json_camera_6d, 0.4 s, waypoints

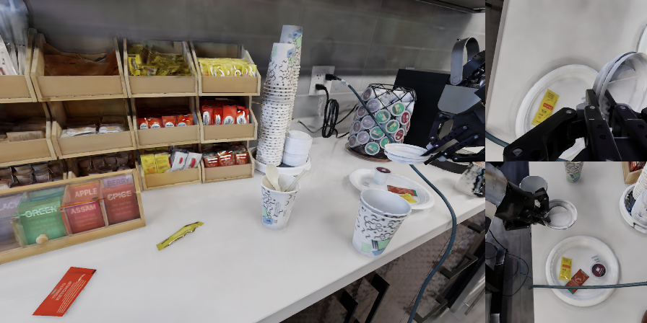R 419 -10 530, -42 58 69, -56 -77 31, 11. Camera 381, 5 -90 -44
{"arm": {"position": [0.419, -0.010, 0.530], "rotation": [-0.713, 0.258, -0.652, -0.559, -0.770, 0.307], "gripper": 0.011}}

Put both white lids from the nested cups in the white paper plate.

{"arm": {"position": [0.441, 0.034, 0.615], "rotation": [-0.834, 0.206, -0.512, -0.439, -0.809, 0.390], "gripper": 0.012}}
